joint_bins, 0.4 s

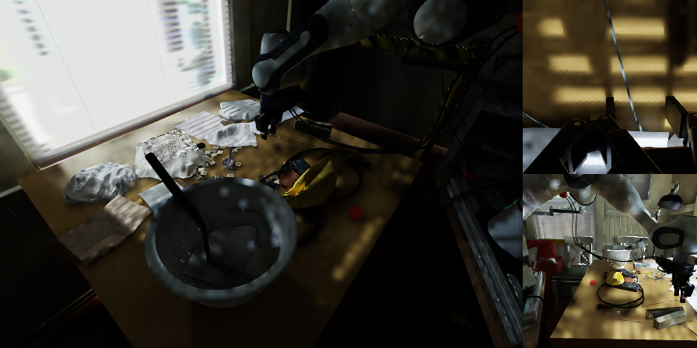R joints -14 59 -18 -76 22 134 -13, 655 -339 11, 3 -1 -100, 43 91 1, 51. Camera 479 472 530, 18 -73 -65, -97 -25 1

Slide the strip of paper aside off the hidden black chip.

128 127 129 127 127 128 128 149
